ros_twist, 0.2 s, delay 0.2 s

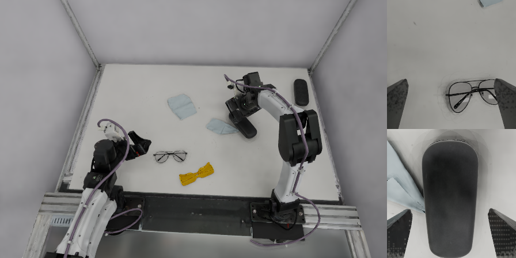R 402 -185 68, 35 24 -90, 58 -82 1, 80. L 227 240 107, 88 -25 -41, 0 -85 53, 91. Camera -182 -12 960, 49 4 -87, 5 -100 -2

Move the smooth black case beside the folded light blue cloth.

right_twist: {linear: {x: -0.001, y: 0.000, z: -0.023}, angular: {x: 0.02, y: 0.01, z: 0.00}}
right_gripper: {position: 0.080}
left_twist: {linear: {x: 0.000, y: 0.000, z: 0.000}, angular: {x: 0.00, y: 0.00, z: 0.00}}
left_gripper: {position: 0.091}
